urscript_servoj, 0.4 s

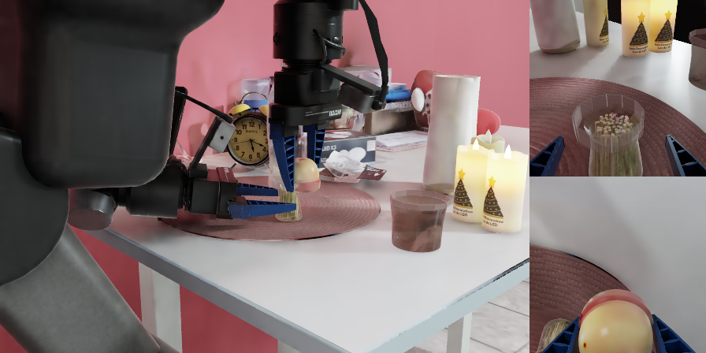R joints -86 -49 84 -125 101 -78 -93, 242 -63 88, -1 0 -100, -98 -20 1, 47. L joints 33 5 -23 -104 -56 -27 47, 285 16 32, 83 -54 -11, -55 -84 0, 71. Camera -286 -585 270, 65 73 -24, 75 -67 0
servoj([-1.5019, -0.8475, 1.4728, -2.1820, 1.7676, -1.3651, -1.6146]) # right
rq_move(136) # right
servoj([0.5728, 0.0850, -0.4016, -1.8072, -0.9787, -0.4732, 0.8219]) # left
rq_move(76) # left

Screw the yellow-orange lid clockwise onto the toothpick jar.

servoj([-1.7020, -0.6077, 1.4944, -1.9190, 1.6119, -1.3382, -2.3705]) # right
rq_move(173) # right
servoj([0.5447, 0.1301, -0.4481, -1.8051, -0.8585, -0.4167, 0.9110]) # left
rq_move(209) # left
